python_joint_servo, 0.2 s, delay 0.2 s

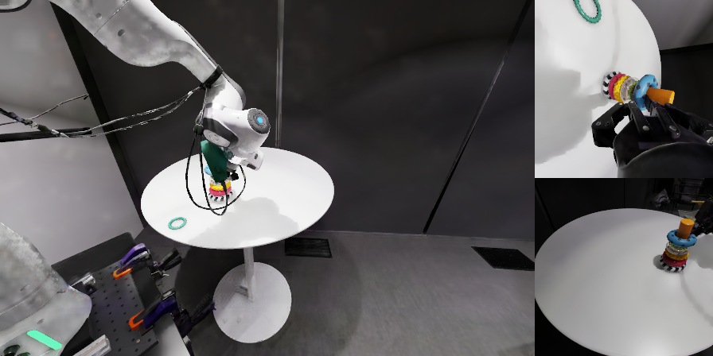R joints 2 15 -4 -127 62 123 -39, 536 132 141, 5 72 -69, 9 69 72, 27. Camera 190 -487 494, 60 63 -49, 72 -69 -1
arm.servo_j([0.034, 0.260, -0.070, -2.219, 1.083, 2.153, -0.685])
arm.gripper.move(0.027)

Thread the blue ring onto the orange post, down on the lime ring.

arm.servo_j([0.040, 0.263, -0.066, -2.229, 1.095, 2.199, -0.717])
arm.gripper.move(0.000)
